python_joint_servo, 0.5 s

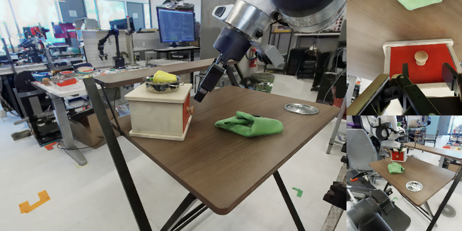R joints -10 38 24 -120 3 182 -30, 664 193 99, 40 30 -86, -55 83 3, 51. Camera 352 568 248, 69 -61 -39, -67 -74 -4
arm.servo_j([-0.167, 0.664, 0.425, -2.091, 0.059, 3.184, -0.516])
arm.gripper.move(0.051)

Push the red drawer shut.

arm.servo_j([-0.322, 0.472, 0.546, -2.286, 0.050, 3.173, -0.536])
arm.gripper.move(0.088)
